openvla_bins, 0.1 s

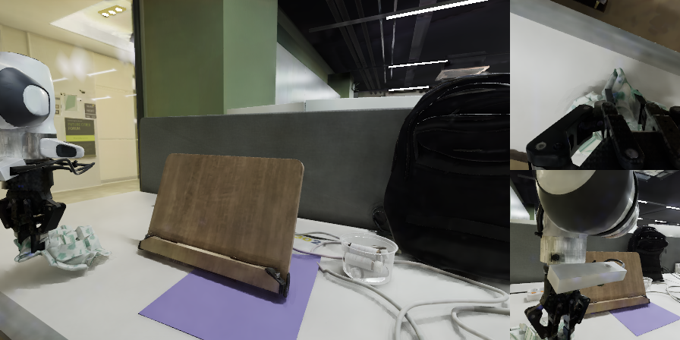R -436 146 490, -5 99 11, -99 -7 15, 25. Camera 298, 2 -99 -12

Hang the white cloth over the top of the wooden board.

128 111 126 128 128 128 0
